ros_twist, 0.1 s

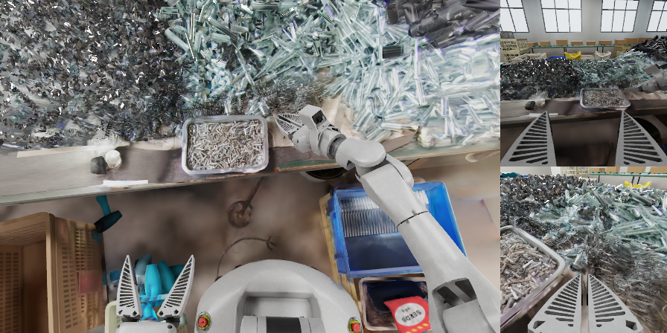R 765 14 -3, 60 55 -58, 67 -74 -1, 8. L 340 274 185, 93 4 -36, 4 -100 -1, 119. Camera 360 75 796, 30 3 -95, 3 -100 -2

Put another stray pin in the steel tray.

right_twist: {linear: {x: 0.000, y: 0.000, z: 0.000}, angular: {x: 0.00, y: 0.00, z: 0.00}}
right_gripper: {position: 0.010}
left_twist: {linear: {x: 0.000, y: 0.000, z: 0.000}, angular: {x: 0.00, y: 0.00, z: 0.00}}
left_gripper: {position: 0.119}
